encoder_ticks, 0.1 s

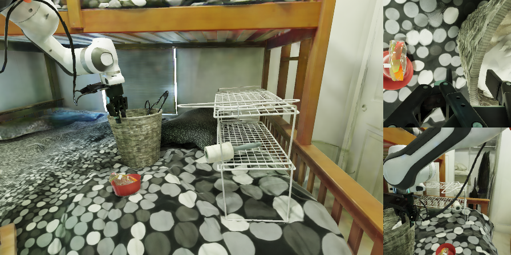R joints 51 25 -14 -96 0 126 89, 550 419 250, 12 -1 -99, 78 63 8, 48. Camera 218 -503 505, 60 74 -30, 78 -63 0
2627,2338,1889,953,2054,3487,3064,48

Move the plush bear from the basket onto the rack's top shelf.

2619,2356,1892,959,2059,3498,3051,48
